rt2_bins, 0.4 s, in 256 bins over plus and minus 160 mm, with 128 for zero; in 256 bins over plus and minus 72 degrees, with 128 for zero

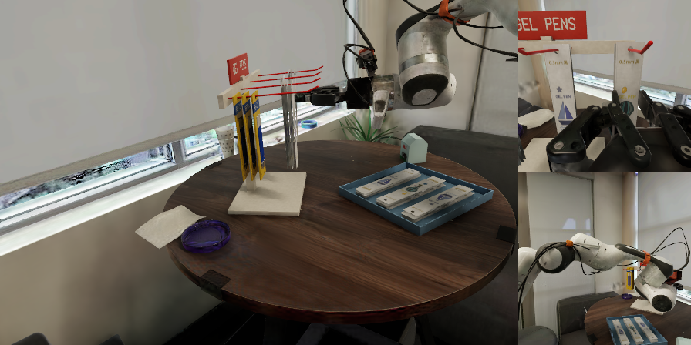R 852 -61 208, 84 55 0, 55 -84 -1, 32. Camera 302 626 386, 67 -63 -39, -71 -70 -9

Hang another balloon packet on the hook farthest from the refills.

0 125 128 128 128 128 128 119
